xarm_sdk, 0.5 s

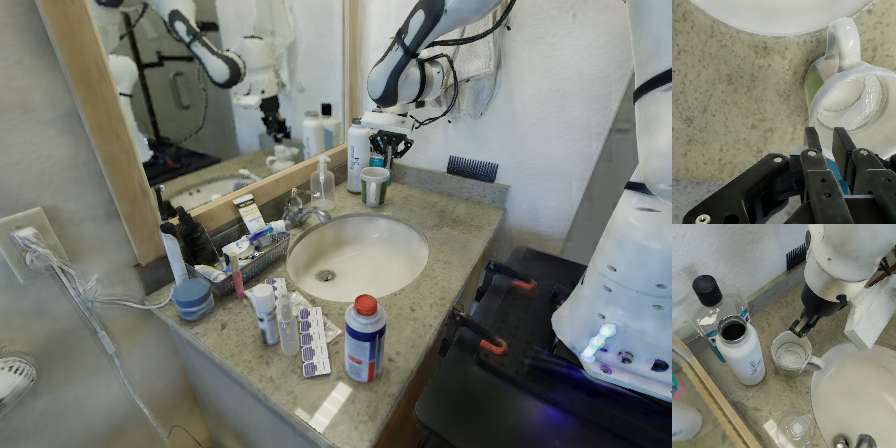R 589 -261 145, 10 -11 -99, 96 25 7, 16. Camera 93 582 499, 56 -66 -51, -77 -64 -1
arm.set_servo_cartesian([589.3, -261.4, 145.0, 176.2, 7.8, 104.2])
arm.set_gripper_position(158)

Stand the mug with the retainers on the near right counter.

arm.set_servo_cartesian([591.7, -262.4, 113.7, 176.1, 7.7, 104.2])
arm.set_gripper_position(275)
